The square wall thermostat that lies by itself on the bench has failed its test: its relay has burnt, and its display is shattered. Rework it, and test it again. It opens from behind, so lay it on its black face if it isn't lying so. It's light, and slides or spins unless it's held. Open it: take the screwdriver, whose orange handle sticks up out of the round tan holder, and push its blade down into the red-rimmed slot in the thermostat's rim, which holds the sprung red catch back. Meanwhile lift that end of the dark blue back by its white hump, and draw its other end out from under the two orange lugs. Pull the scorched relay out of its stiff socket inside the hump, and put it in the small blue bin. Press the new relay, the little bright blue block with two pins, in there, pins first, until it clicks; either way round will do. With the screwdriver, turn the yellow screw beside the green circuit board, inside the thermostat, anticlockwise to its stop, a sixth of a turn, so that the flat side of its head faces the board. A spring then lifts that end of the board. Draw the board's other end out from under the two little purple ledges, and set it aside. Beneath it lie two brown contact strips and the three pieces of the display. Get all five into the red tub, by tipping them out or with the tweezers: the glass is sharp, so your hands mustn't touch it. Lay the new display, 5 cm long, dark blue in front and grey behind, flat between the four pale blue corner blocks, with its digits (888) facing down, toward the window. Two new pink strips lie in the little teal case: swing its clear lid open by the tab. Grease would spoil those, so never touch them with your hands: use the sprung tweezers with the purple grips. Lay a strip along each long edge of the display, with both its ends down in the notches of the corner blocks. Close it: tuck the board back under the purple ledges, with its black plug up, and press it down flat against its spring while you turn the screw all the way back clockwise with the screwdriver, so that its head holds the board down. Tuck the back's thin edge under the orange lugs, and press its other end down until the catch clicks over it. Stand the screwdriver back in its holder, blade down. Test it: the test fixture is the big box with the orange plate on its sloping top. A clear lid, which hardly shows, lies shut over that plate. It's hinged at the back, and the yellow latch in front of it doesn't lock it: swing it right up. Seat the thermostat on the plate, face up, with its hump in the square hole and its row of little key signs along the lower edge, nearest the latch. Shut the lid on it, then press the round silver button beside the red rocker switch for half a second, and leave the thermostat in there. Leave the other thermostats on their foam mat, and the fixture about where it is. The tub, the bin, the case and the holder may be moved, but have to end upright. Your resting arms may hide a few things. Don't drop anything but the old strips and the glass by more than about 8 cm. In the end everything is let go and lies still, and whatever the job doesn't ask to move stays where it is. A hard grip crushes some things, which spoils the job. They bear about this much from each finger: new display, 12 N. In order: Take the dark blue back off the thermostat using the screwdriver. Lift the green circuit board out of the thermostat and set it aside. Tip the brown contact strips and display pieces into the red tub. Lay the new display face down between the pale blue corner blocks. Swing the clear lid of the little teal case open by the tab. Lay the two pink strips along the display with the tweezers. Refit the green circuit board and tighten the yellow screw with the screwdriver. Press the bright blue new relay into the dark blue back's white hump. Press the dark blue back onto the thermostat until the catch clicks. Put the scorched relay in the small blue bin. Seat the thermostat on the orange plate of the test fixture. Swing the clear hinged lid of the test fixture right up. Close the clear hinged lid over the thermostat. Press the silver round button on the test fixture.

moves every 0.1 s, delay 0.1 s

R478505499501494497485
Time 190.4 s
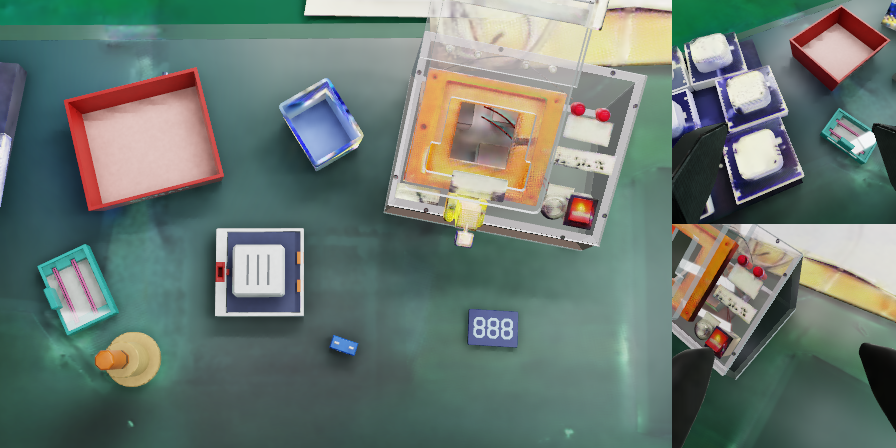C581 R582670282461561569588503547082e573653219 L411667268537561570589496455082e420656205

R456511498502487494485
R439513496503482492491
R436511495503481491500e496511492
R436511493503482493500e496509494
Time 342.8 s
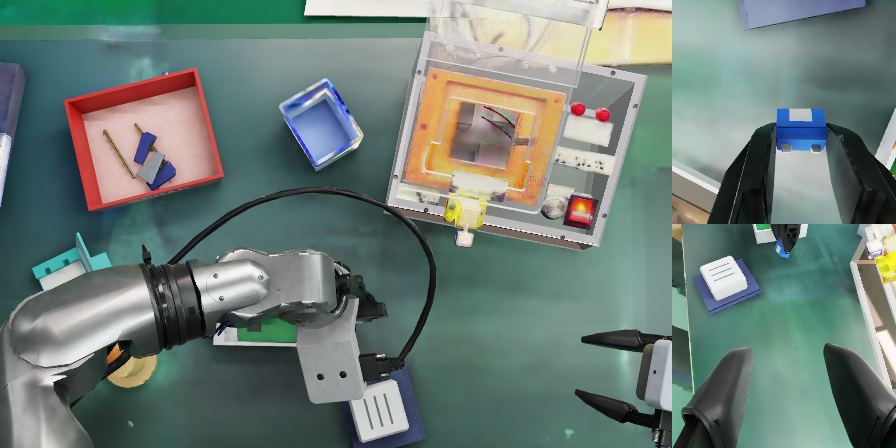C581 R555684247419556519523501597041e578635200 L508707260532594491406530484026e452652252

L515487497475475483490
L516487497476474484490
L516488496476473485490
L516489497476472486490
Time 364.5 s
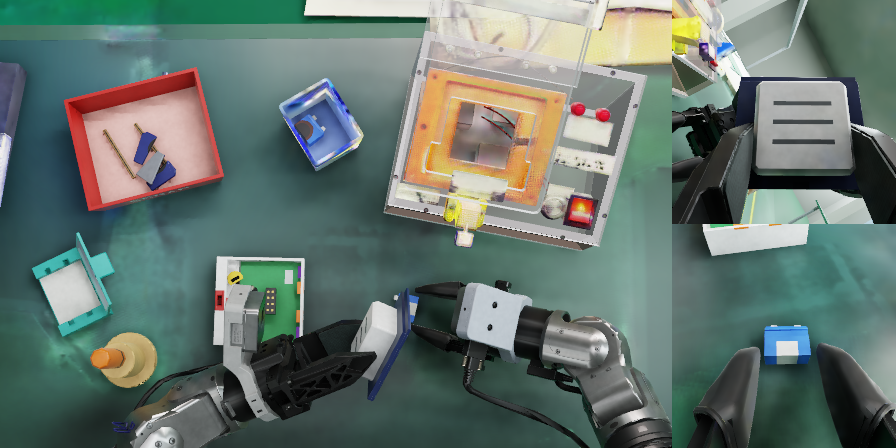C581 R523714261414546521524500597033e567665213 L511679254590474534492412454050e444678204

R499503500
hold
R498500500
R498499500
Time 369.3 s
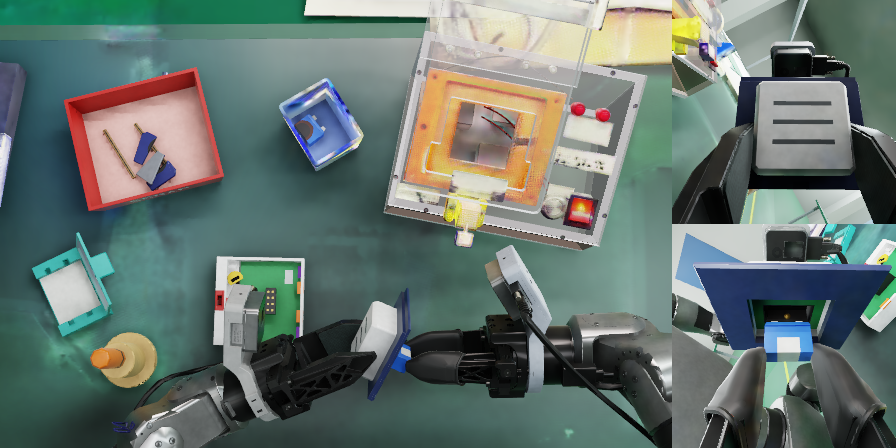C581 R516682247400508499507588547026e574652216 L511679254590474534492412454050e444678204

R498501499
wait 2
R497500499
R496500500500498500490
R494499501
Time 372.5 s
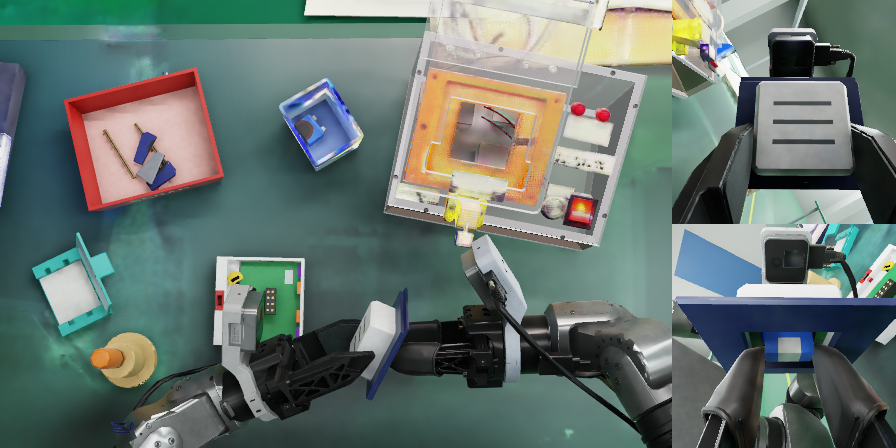C581 R512681249400509497507588547027e573654218 L510679254590474534492412454050e444678204

R507501498
R514501496
R519502495
R521502499
R521505497513497495500 L495485493506507510490
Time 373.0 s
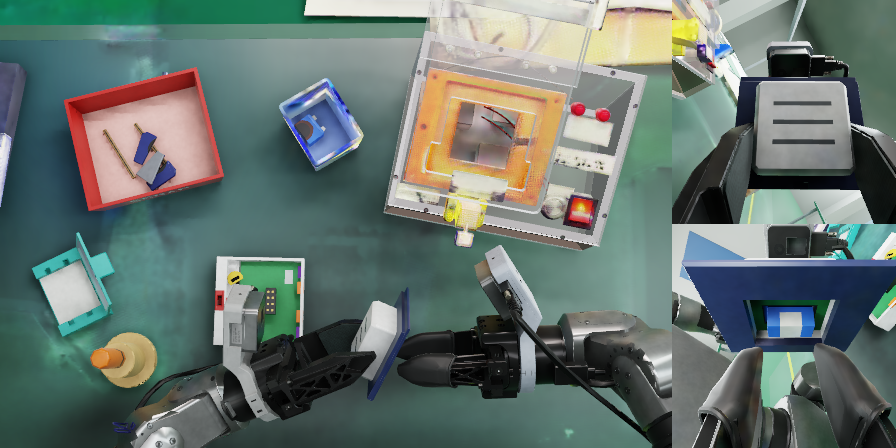C581 R516682246400508497505589545030e574652216 L511679254590473534491412454050e443677205

R522508494523494490500 L490470486511513520490
R506514493531491487500 L481463488515518525490
R490517493534490487500 L476464495515518524490
R472524498534490487500 L470478505515517525490
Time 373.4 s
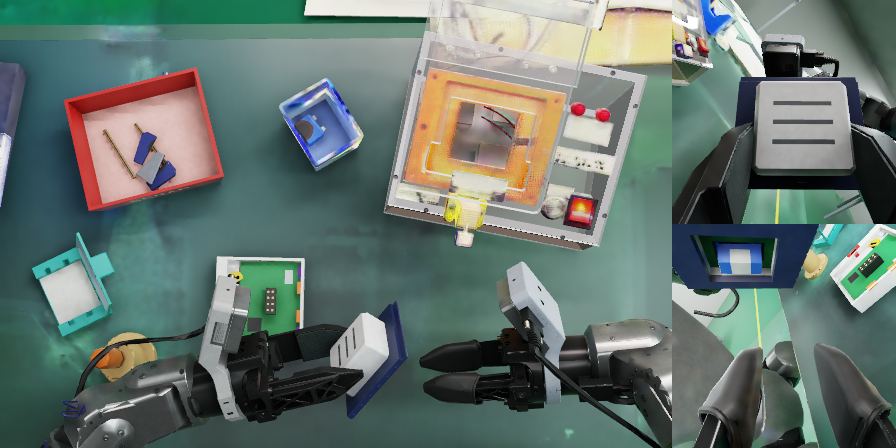C581 R520685244402520493511576565030e575650214 L506671251598492517503419442050e434671210

R464529501534491487500 L466486509515516526490
R460532508533490487500 L464498515515514526490
R461534513533490486500 L462506519515513526490
R469534524532490485500 L464517522516513527490
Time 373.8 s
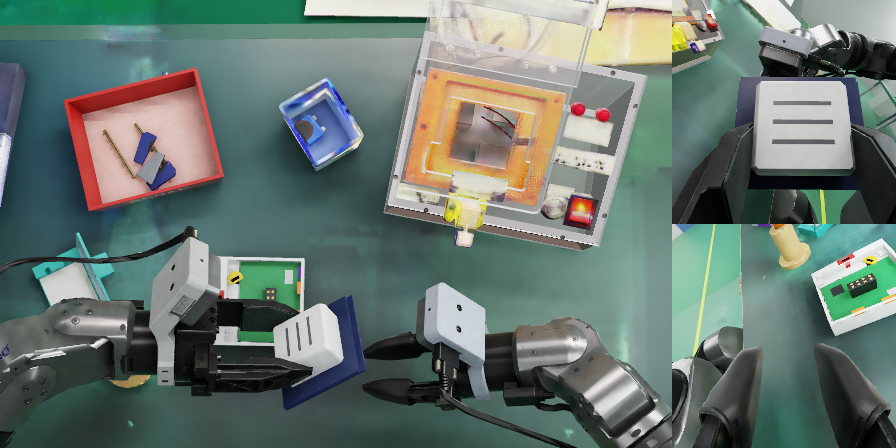C581 R507694246407536493511544589030e572657216 L496667254598521496511435424050e424658223

R477535531531490485500 L466525522517513528490
R486539536527492486500 L471535520517512528490
R490540536524493488500 L473540520518512529490
R497528523515496492500 L480546517519513529490
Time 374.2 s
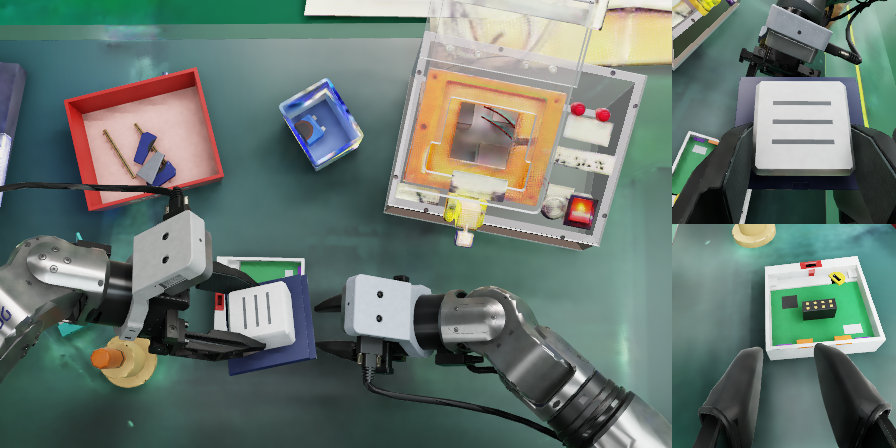C581 R498705257414551498504510599030e564664224 L487676259585551486511456411050e423651230

R502515511508498495500 L485550515520513529490
R503505503503499498500 L492556511519512525490
R501501503 L495559510518511523490
R501501502 L496538510513506515490
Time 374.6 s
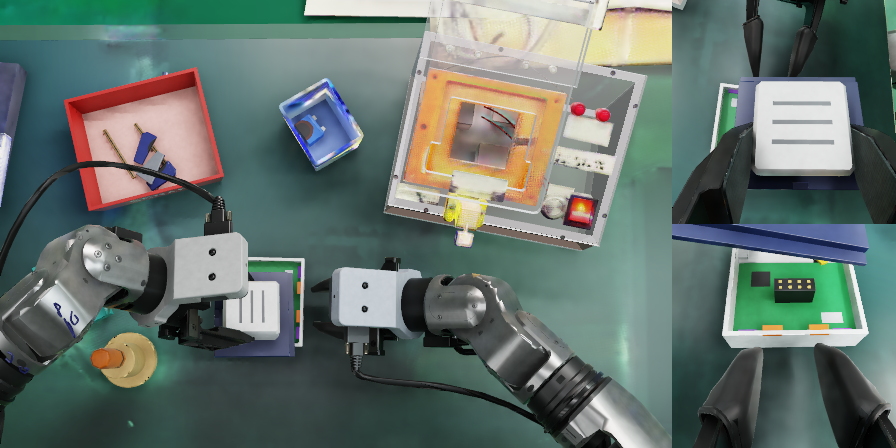C581 R498711261417556501502502600030e561666227 L484694261563576485503479402050e426652235

R500500502 L494517510508501508490
R500499502 L493501512505498503490
L495497511503497501490
L495498511503497501490
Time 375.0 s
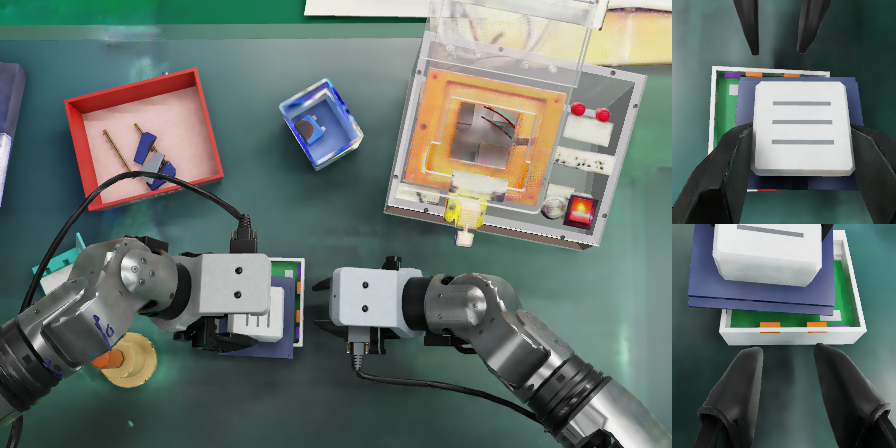C581 R499711262417556501502501600030e561666227 L484701260556582488499486401050e429655236

L496497510503497501490
L497497509503498501490
L498497506
L499498504
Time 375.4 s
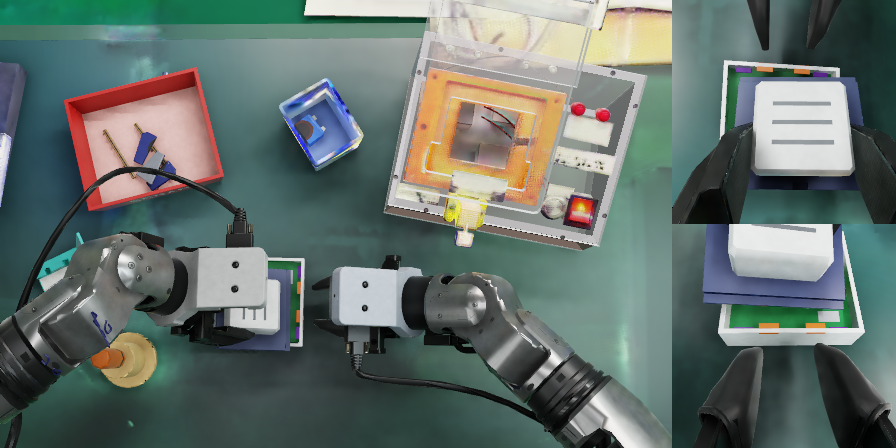C581 R499711262417556501502501600030e561666227 L484701262555583490501488401050e428654236

L499499502
hold
hold
hold
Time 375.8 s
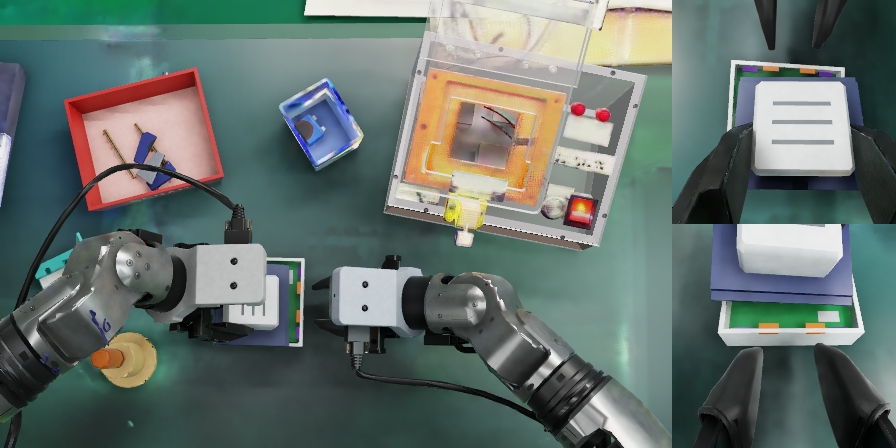C581 R499711262417556501502501600030e561666227 L483701263555583491501488401050e428654236

R497502501500500500535 L500505500500500499490
R494505501500500499535 L501510499
R495505501500500499522 L501509499
R498504500 L501506497
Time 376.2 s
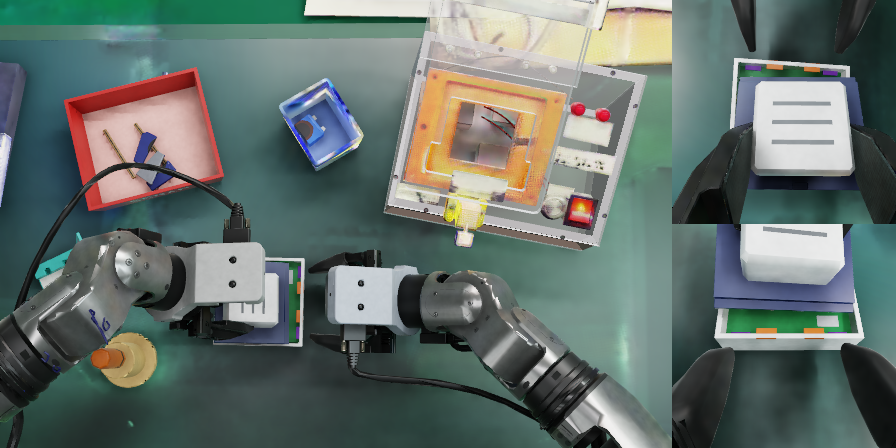C581 R497711262417556501501500600062e560667228 L483702264556583492502489401050e429655236

R500502500 L500504500
L500504502
L501506501504502500490
L501507499510503501490
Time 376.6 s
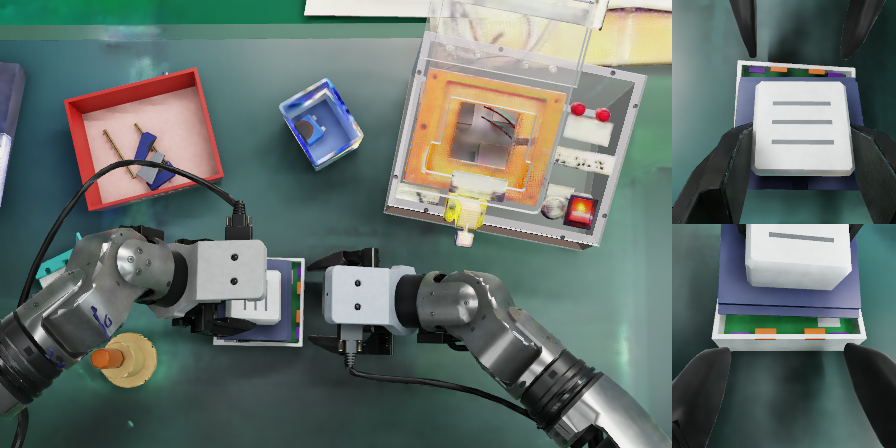C581 R497712262418557501501500600064e560667228 L484702264556582492501490401050e429655236

L501506498509503501490
L499505497504501501490
L498504496
L499504496
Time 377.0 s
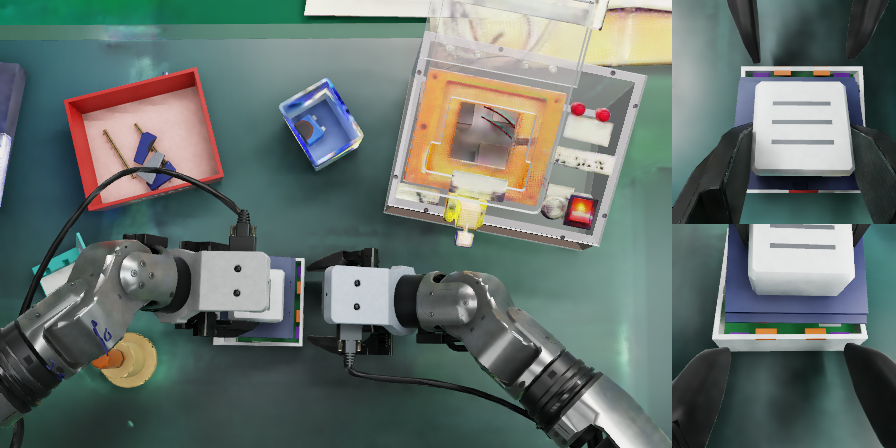C581 R497712262418557501502500600064e560667228 L484703265557582498498499400050e428656235

L498504496
L498504496
L499503496
L499503497
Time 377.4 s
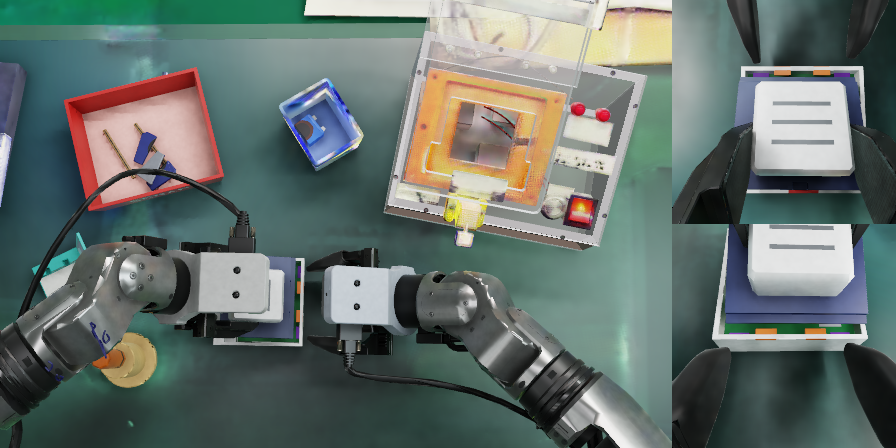C581 R497712262418557501502500600064e560667228 L484703265557582498498499400050e428656234

L499503497
L499503498
L499503498
L498499497496500501490
L498496495493499501490
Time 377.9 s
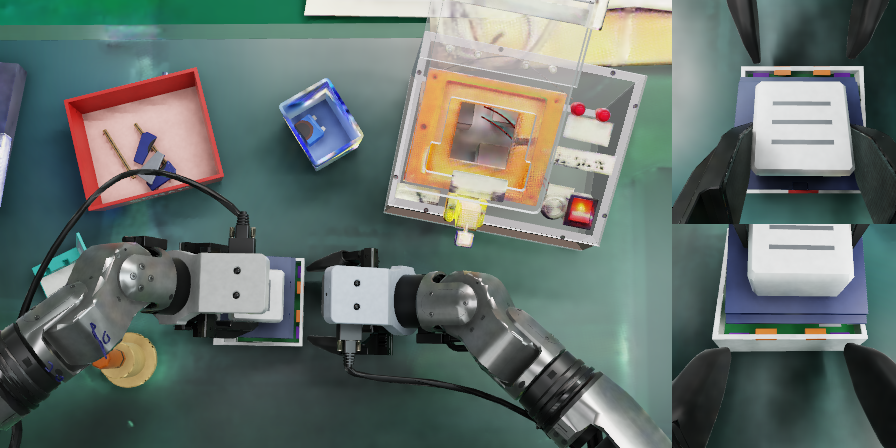C581 R497712262418557501502500600064e560667228 L484703265557582498498499400050e428656234

L498493494490498500490
L498491495490497500490
L499492497493498499490
L502492503
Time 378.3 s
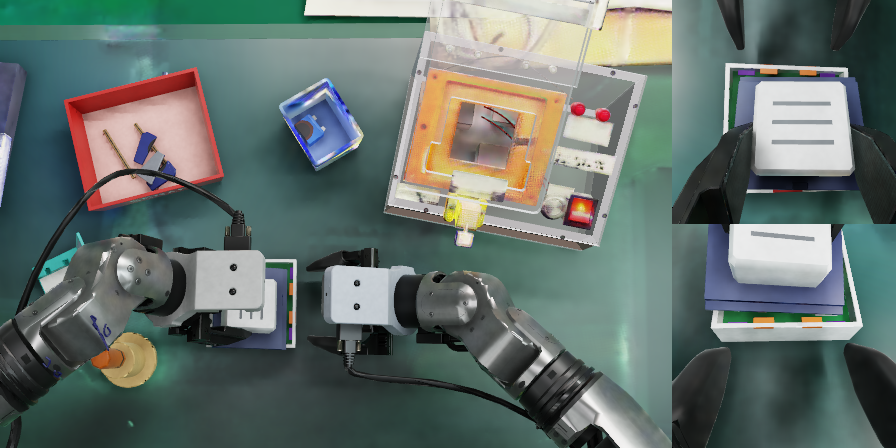C581 R497712262418557501502500600064e560667228 L482703262554584491501489401050e428655235

L504493504
L504494504
L504493504502500498490
L504493504502500498490
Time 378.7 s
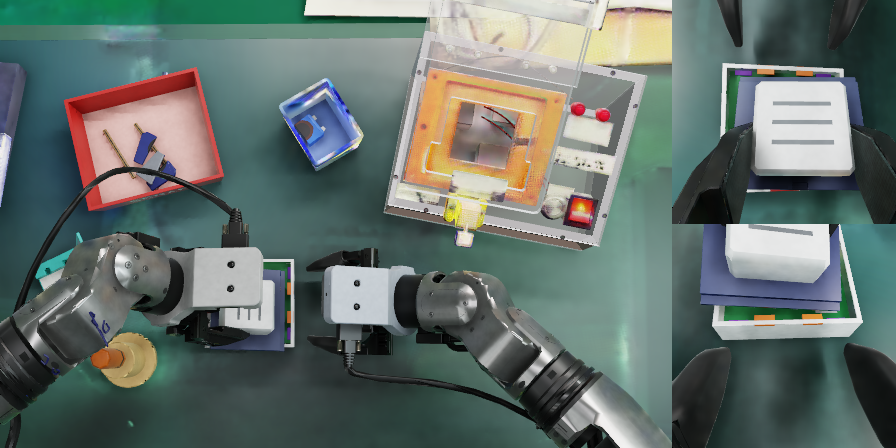C581 R497712262418557501502500600064e560667228 L482702262554583490501487401050e428655235

L504494503
L503497502
L502498501
hold
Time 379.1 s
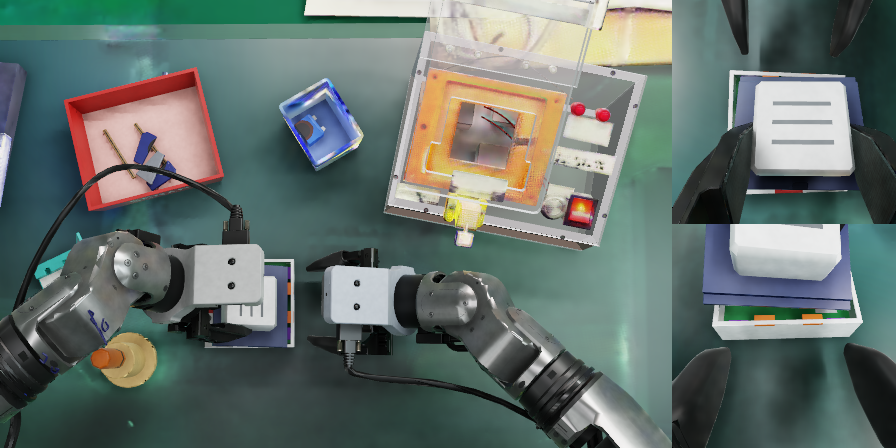C581 R497712262418557501502500600064e560667228 L483701263555583491501488401050e428654236

hold
hold
hold
R498500500 L498503500
R495500499500499500500 L496505499500499500490
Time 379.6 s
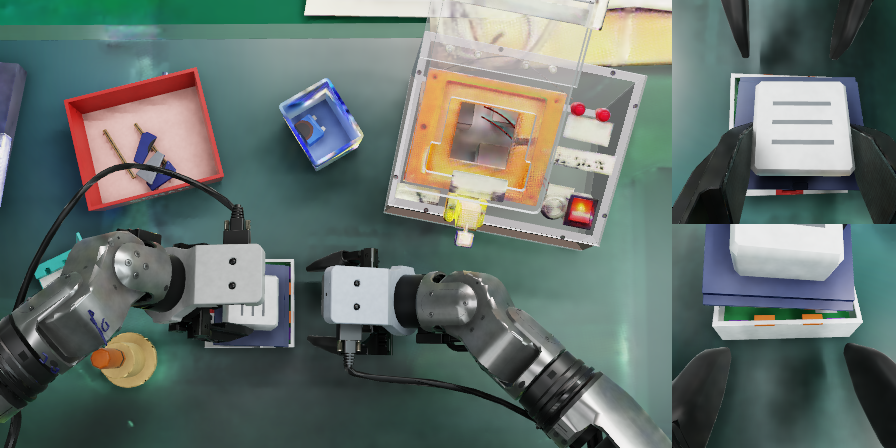C581 R497712262418557501502500600064e560667228 L483701263556583491501488401050e428654236

R494500499499498500500 L494507499499498500490
R494501499 L492509498499497501490
R497502500 L494506499
R500502499 L495504499
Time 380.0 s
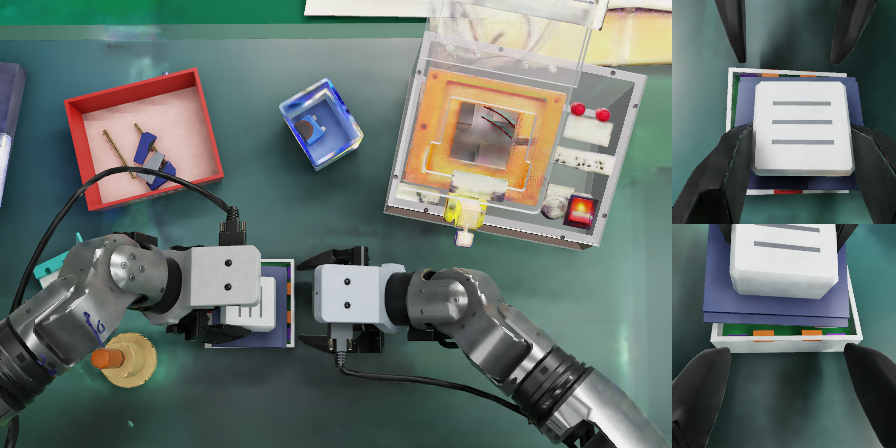C581 R495711262417556500500500600064e559668229 L482702263556582491502488401050e428655235

L497503502
L497503505
L497505504505500501490
L499506501511502501490
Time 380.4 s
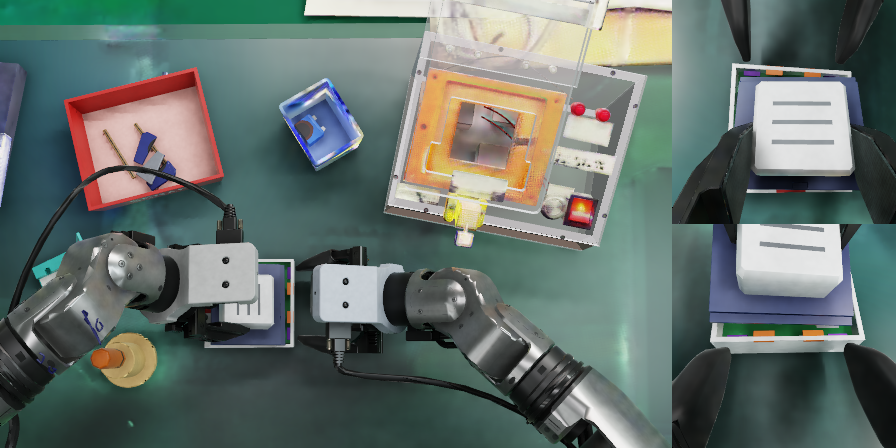C581 R495711262418557500500501600064e558668229 L482703264557582492503488401050e428655234

L499505499510503502490
L499503500506502501490
L498503500
L497503499
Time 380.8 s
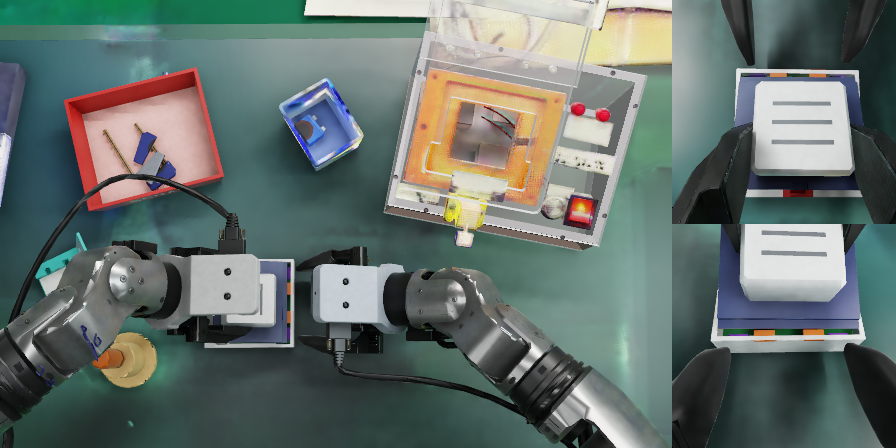C581 R495712262418557500500501600064e558668229 L483703264557582498501497400050e427655233

L496503498
L496503498
L497503499
L499502499
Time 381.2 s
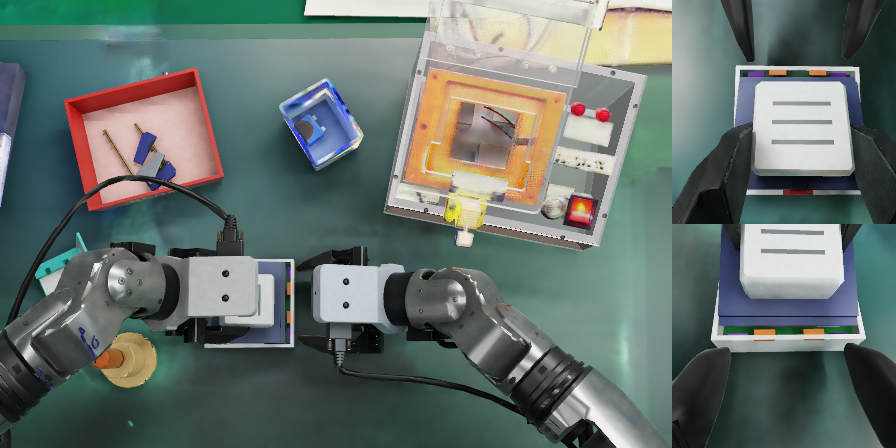C581 R495712262418557500500501600064e558668229 L482703264557582498501497400050e427655233

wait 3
L501500499
L503500499501500500490
L504500499
L506500500502501499490
